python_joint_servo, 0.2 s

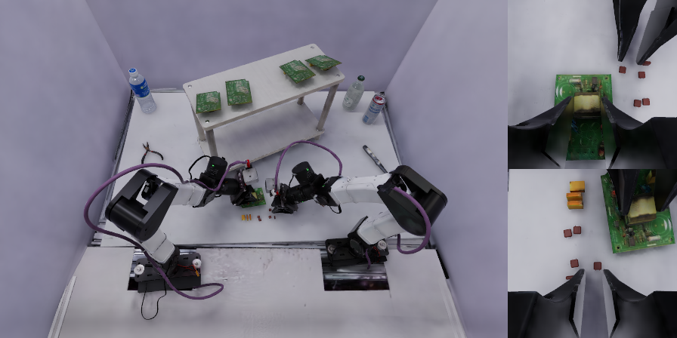R joints 41 81 24 9 -36 -32, 163 -53 30, 3 79 -61, 100 -5 -2, 18. L joints -38 93 31 23 43 24, 212 16 48, 6 -88 -46, -99 -10 6, 27. Camera -204 70 941, 50 -7 -86, -10 -99 1
right.servo_j([0.709, 1.420, 0.421, 0.158, -0.636, -0.551])
right.gripper.move(0.018)
left.servo_j([-0.663, 1.626, 0.539, 0.406, 0.745, 0.423])
left.gripper.move(0.027)

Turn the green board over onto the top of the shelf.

right.servo_j([0.692, 1.217, 0.471, -0.077, -0.677, -0.491])
left.servo_j([-0.664, 1.443, 0.702, 0.038, 0.751, 0.431])
left.gripper.move(0.012)
